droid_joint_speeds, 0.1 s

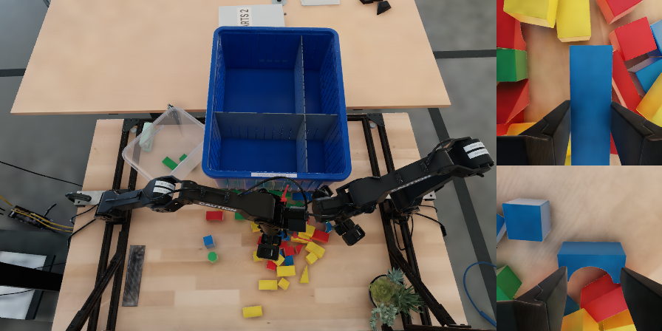R joints 13 79 41 -44 2 159, -44 -233 53, 0 12 -99, -84 -54 -7, 37. L joints -9 141 125 -63 0 4, -82 -58 60, -3 -19 -98, -98 21 -1, 27. Camera -304 22 1037, 42 0 -91, -2 -100 -1

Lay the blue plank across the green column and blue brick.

[0.00, 0.00, 0.00, 0.00, 0.00, 0.00, 0.54, -0.09, -0.62, -0.81, 0.13, 0.16, 0.80, 1.00]
